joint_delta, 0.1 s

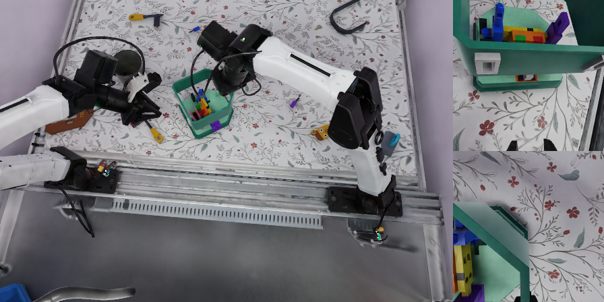R joints 57 128 117 -66 6 23, 278 3 113, 22 14 -96, 55 -84 1, 5. L joints -24 66 32 -24 38 22, 188 198 100, 11 -73 -68, -87 -40 28, 18. Camera -154 -21 854, 31 2 -95, 8 -100 1

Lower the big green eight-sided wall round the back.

R500496471519496507495 L500500500500500500499
